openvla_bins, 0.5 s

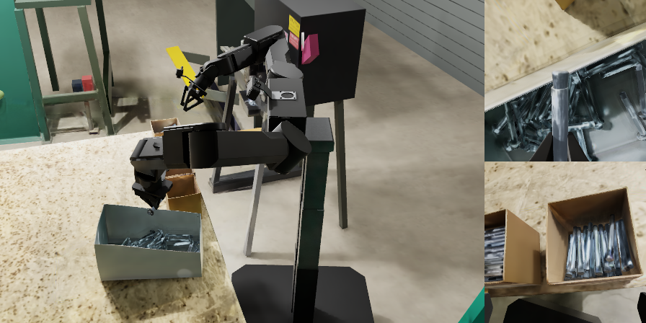R -218 -213 2107, -60 79 11, -21 -29 93, 99. L -260 130 1653, -1 72 69, 93 27 -26, 8. Base. Camera 1203, 0 -83 -56

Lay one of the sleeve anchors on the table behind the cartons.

128 128 128 128 128 128 253 90 106 159 127 183 168 0 128 128 128
